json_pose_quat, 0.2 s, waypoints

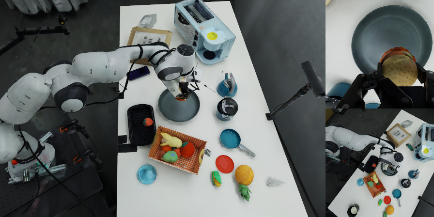R 782 -124 147, 4 0 -100, -1 100 0, 65. Camera 364 -575 1122, 26 39 -89, 84 -54 1
{"arm": {"position": [0.782, -0.124, 0.147], "rotation": [0.018, -0.006, 1.000, -0.001], "gripper": 0.065}}

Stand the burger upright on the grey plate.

{"arm": {"position": [0.780, -0.123, 0.145], "rotation": [0.017, -0.007, 1.000, -0.001], "gripper": 0.026}}
